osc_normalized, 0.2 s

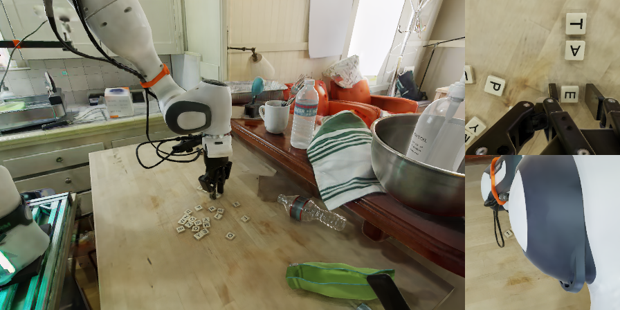R 527 -13 14, -1 0 -100, 86 51 -1, 36. Camera 307 -601 478, 38 80 -46, 91 -42 1

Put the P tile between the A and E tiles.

[0.000, 0.000, 0.000, 0.000, 0.000, 0.000, 0.20]
